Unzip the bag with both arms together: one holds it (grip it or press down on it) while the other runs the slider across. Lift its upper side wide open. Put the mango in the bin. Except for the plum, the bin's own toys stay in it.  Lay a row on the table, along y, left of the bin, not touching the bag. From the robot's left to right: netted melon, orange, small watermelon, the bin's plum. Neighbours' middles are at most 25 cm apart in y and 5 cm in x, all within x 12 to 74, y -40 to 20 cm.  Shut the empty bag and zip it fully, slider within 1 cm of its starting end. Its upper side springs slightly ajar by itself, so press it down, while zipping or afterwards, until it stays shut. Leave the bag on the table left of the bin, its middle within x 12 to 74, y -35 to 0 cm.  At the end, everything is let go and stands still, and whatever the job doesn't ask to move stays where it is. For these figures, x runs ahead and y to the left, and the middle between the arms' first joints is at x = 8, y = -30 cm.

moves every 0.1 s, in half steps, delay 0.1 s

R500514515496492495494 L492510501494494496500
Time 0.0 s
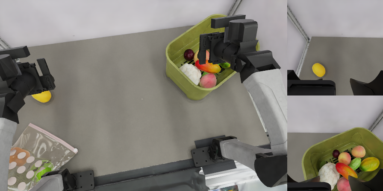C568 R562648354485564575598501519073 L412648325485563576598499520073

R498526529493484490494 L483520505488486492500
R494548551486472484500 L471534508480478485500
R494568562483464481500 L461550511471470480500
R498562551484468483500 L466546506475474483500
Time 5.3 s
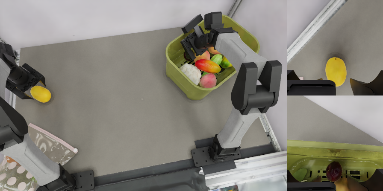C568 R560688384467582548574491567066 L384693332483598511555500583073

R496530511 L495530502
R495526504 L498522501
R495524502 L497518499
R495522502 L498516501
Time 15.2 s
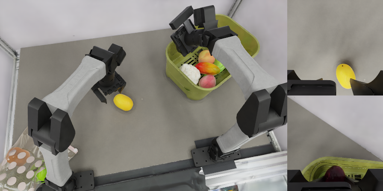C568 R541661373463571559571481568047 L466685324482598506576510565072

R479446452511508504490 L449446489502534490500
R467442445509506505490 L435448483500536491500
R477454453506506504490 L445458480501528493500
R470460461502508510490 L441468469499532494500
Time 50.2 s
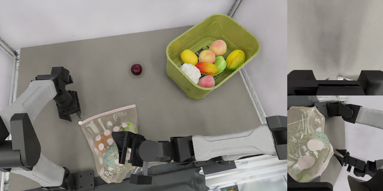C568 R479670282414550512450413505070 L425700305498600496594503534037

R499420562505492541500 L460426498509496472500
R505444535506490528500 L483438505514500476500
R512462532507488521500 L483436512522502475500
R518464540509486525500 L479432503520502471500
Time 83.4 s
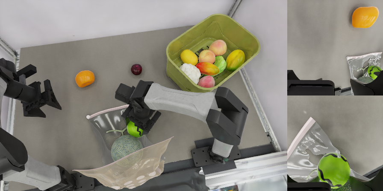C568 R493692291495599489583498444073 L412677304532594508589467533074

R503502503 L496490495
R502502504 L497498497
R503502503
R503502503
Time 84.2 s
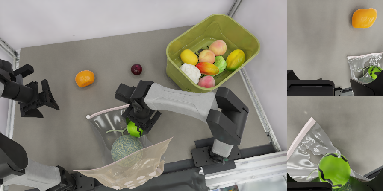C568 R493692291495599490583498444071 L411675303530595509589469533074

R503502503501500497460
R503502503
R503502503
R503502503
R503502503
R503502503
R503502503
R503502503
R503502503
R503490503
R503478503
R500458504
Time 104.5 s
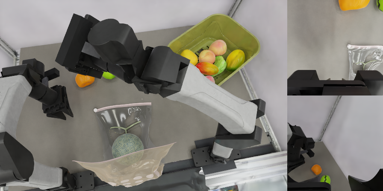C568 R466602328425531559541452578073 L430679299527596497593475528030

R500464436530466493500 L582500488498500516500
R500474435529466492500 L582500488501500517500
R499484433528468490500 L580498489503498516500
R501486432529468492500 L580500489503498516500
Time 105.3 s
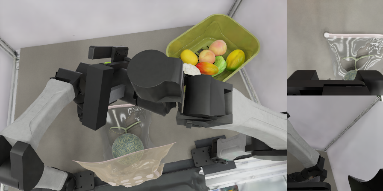C568 R473590303410517539517431571073 L459682293512599488598491520030

R517506434534472492500 L586506502506498515500
R519512435534474492500 L590502506510498513500
R523518438535476491500 L592502505512500512500
R525522439535476491500 L590502506512500512500
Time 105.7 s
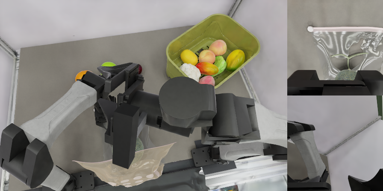C568 R479590292405514529508423563073 L471684290505599487599497517030

R531528441535478491500 L563500509510498509500
R535532445537480490500 L534496513509496505500
R540536447537482490500 L515492515507496501500
R541538454537484490500 L511492515509498500500
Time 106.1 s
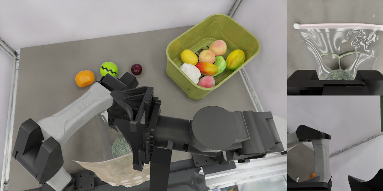C568 R487594281402513517498414551073 L480685290501599489599501516030

R542542457538486492500 L510492513506498499500
R541544460536488493500 L509492511506500499500
R527536473530494493500 L508492509
R525536473530496493500 L507496506
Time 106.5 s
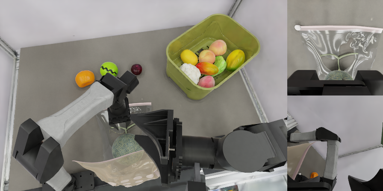C568 R497600272401513508491408537073 L480684291501600491598500518030

R532542468532494493500 L504498500
R540550463535492489500
R529536476529496492500
R529538476530498493500
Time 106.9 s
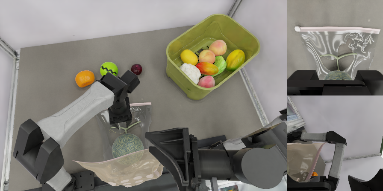C568 R505605265401514502487404525073 L481684291501600492599500517030

R532546468534496492500
R539554459537494490500
R526538475530500493500
R487536481526504495500
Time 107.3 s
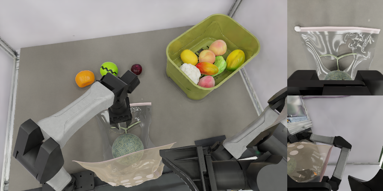C568 R513612257401516495484402511073 L481684291501600492599500517030

R457536482526504495500
R446540471525500493500
R440536474523498492500
R442530477518496492500
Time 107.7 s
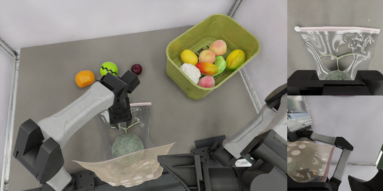C568 R509616255401515499485401505073 L481684291501600492599500517030

R446524482514494492500
R453518483510494493500
R457518482510494493500
R460518483508494494500
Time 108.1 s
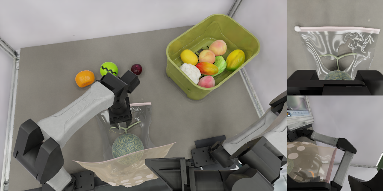C568 R504617255401516500484401503073 L481684291501600492599500517030

R462516484508494494500
R463516486508496494500
R463516486508496494500
R466516487509496496500
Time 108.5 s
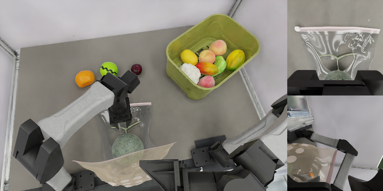C568 R501618254401517499483401502073 L481684291501600492599500517030

R471512489507496497500
R476514491508496494500
R478518490508496494500
R479516492508498494500
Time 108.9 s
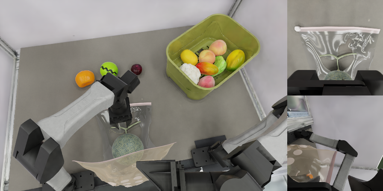C568 R499617254401516498484401502073 L481684291501600492599500517030

R481516491508498494500
R479516492508498494500
R483512492507498495500
R491506495
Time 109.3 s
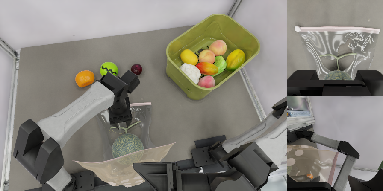C568 R498619253402518498482402500073 L481684291501600492599500517030

hold
hold
hold
L502514499
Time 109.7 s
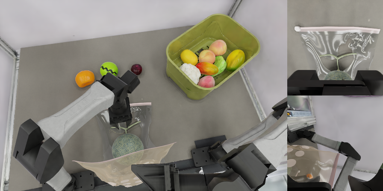C568 R497620253402519498481402498073 L481684291501600492599500517030

L504528498500498500500
L505550491498496501500
L501570482495494504500
L497574477493494505500
L495566478493494505500
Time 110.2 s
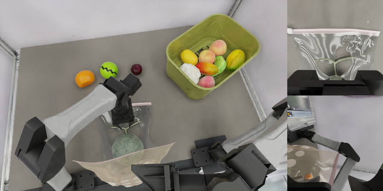C568 R497620253402519498481402498073 L483692292503600494598498518030

L492546482495494504500
L491540484495494504500
L492538486495496504500
L491538484495498504500
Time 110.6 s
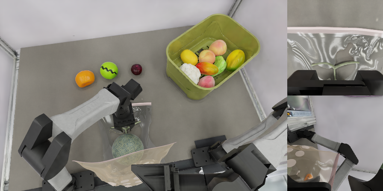C568 R497620253402519498481402498073 L483697291503600494598499519030

L491530484495498504500
L491526484
L492526486
L490528487
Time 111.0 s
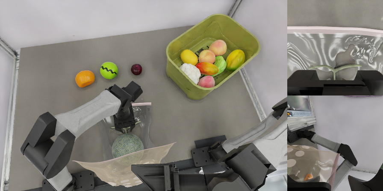C568 R497620253402519498481402498073 L484701291502600494598499520030

L489530485495498504500
L489528485495498504500
L489522485
L490516487
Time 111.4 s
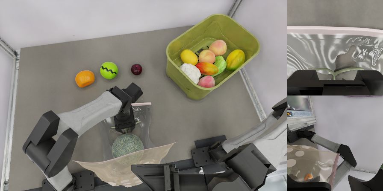C568 R497620253402519498481402498073 L484704290502600493598499520030

L491514489
L491512489
L491512489
L491512489
L493510490
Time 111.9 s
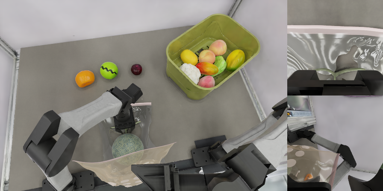C568 R497620253402519498481402498073 L483704290501600493598500520030

L495506493
L498502496
hold
hold
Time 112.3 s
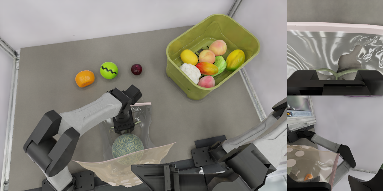C568 R497620253402519498481402498073 L482705289501600491598501521030

L500500500499500498470
L500500500500500500470
L500500500500500500484
hold
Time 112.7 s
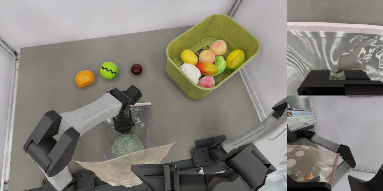C568 R497620253402519498481402498073 L482705289501600492598501521002

hold
hold
hold
hold
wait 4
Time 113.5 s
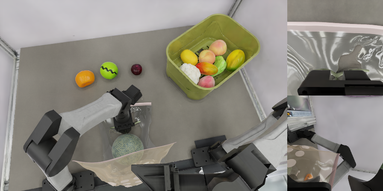C568 R497620253402519498481402498073 L482705289501600492598501521002

hold
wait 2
L499482507
L498466514
L495440528
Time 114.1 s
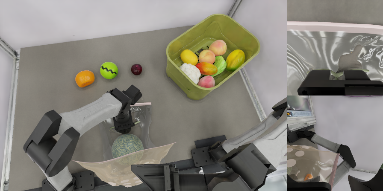C568 R497620253402519498481402498073 L481705288498599490598504521002

L500420546507504495498
L481416556508518492498
L460420559509532490498
L441438550507544490498
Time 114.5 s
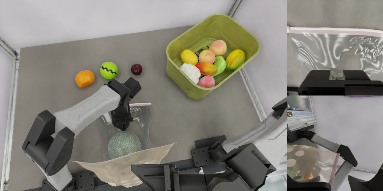C568 R497620253402519498481402498073 L480695292498599488598504518002

L433452541507554490498
L428460536509560490498
L426460535509562490498
L423460538510562489498
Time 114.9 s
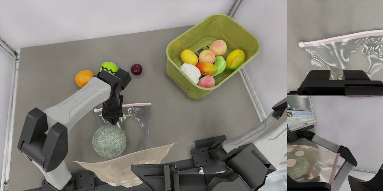C568 R497620253402519498481402498073 L468692297497599487600502492002

L419460540509564492498
L415464546509564492498
L413466551510564493498
L437468545512548493498
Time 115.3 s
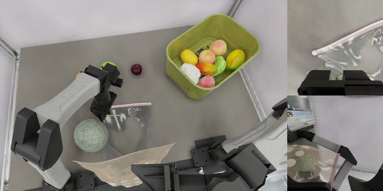C568 R497620253402519498481402498073 L455690301497599487594498465002

L439470551512546493498
L435472557510544493498
L436472559511542495498
L431480561509542496498
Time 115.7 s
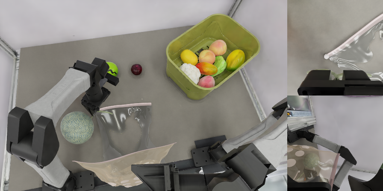C568 R497620253402519498481402498073 L447689307498599489586497449002

L429490562505544498498
L423496564504542498498
L420500566504544500498
L421500568504544500498
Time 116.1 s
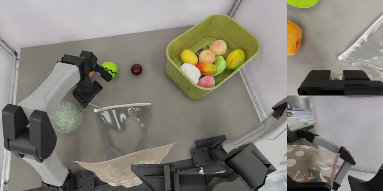C568 R497620253402519498481402498073 L437689315498600492576496435002

L420498572504544500498
L444496555504534500498
L443498554504534500498
L438498558504536500498
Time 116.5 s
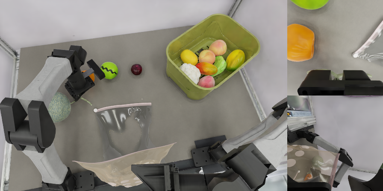C568 R497620253402519498481402498073 L427691324497600492562496421002

L425502568505538502498
L436498554503530503498
L438500553503532503498
L435500561505534502498
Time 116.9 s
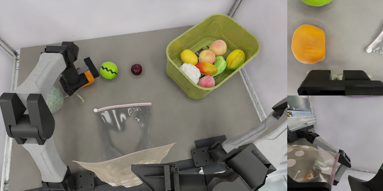C568 R497620253402519498481402498073 L419693331497600493551496414002

L422502567503538503498
L433498551503530503498
L435502551502532504498
L436504554503532503498
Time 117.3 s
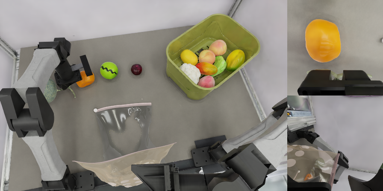C568 R497620253402519498481402498073 L409695339496600495537496407002

L432508558503534503498
L447502539502524504498
L456508530502520504498
L466512528503516503498
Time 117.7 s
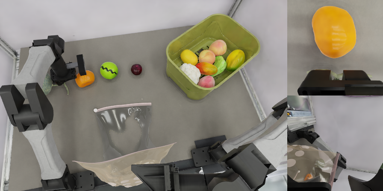C568 R497620253402519498481402498073 L403698345496600495526497404002

L468518527503514503498
L467514523503510503498
L473510518503508503498
L477508517505504502498
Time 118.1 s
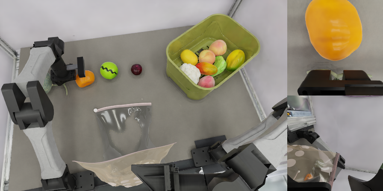C568 R497620253402519498481402498073 L401702347495600494520496402002

L480512515
L482518508
L484522503
L487526499
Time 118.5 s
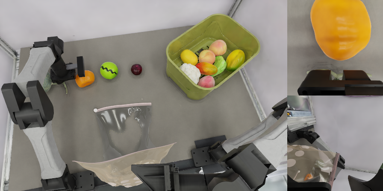C568 R497620253402519498481402498073 L400702349494600498519499402002

L487526495
L487522495
L486518493
L487514495
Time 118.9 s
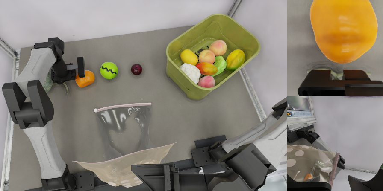C568 R497620253402519498481402498073 L400704349494600498519499402002

L487514495
L487514495
L487512495
L491508495
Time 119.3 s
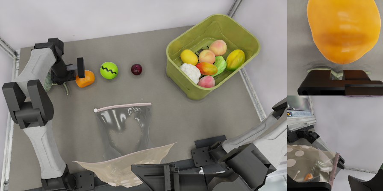C568 R497620253402519498481402498073 L399705349494600497519498402002

L497502497
hold
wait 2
R496502517 L500498500500500500534
R493504534 L500498500500500500534
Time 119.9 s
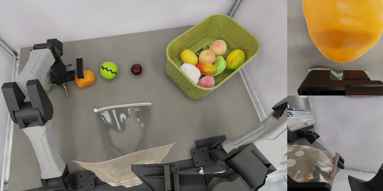C568 R497620253402519498481402499073 L398706349494600497519498402005

R488510558 L503474501500500500527
R489516568501498497500 L505450502500500500505
R493522544503494497500 L506448508
R490542533505492491500 L510426522512494501500
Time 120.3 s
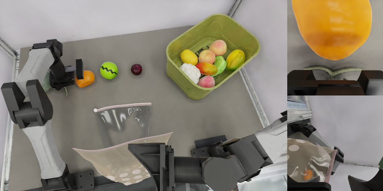C568 R495618265402517503483402502073 L398704346495600493519494402036

R487556536505492487500 L517410514512488501500
R486560543504496485500 L521404513513484501500
R486568543504498483500 L531412510519474503500
R483576545503500481500 L540422502521466502500
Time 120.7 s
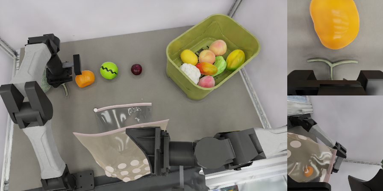C568 R493620274402519505481402503073 L398697345495600491524493403036

R484580542503502481500 L546424500520466500500
R481596537500504476500 L556424488520462500500
R484606533499508474500 L563430479518458501500
R487602530499510474500 L561440475517460499500
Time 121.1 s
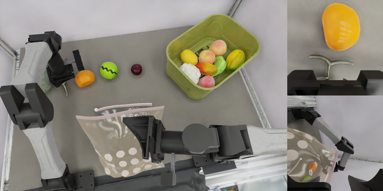C568 R490629283404526510474404504073 L403692343495600493542496409036

R490610522499514472500 L566450471515460500500
R494614516497518473500 L567456468515460500500
R498620514497522473500 L569456468515460500500
R505624511495526474500 L571456467514458498500
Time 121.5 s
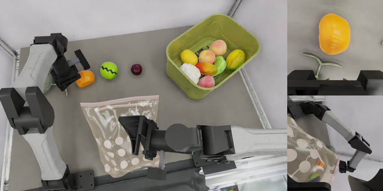C568 R487642286408537516464407507073 L411690336494600493558497418036

R506624499496526476500 L571456467514458498500
R509620496497526477500 L570460465514458498500
R513616499498522481500 L578462459514454498500
R519608503499518487500 L585464454514452498500
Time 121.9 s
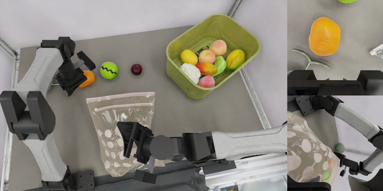C568 R485656285414545523457411512073 L419689329494600492572499431036

R521590504500514489500 L574464465514458496500
R525582502501510488500 L576466464514456496500
R526576499502506490500 L579468461514452496500
R527568497502504490500 L572470464514458496500
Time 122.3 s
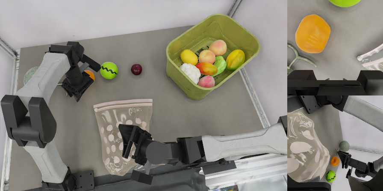C568 R485664285415545526458411515073 L428689323494600492584500445036

R530570493501504488500 L579468465514456496500
R531568491500504489500 L584470463514452496500
R531566491501502487500 L574470470514460496500
R530560493501502487500 L579472472513456494500
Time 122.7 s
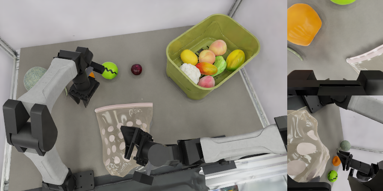C568 R487668285415544527458410515073 L437689316495599492593502463036

R524546496501502488500 L584472472515450494500
R524548496501502488500 L571472477513460494500
R524548496501502487500 L577472486513458494500
R524548496501502487500 L575472496513458494500
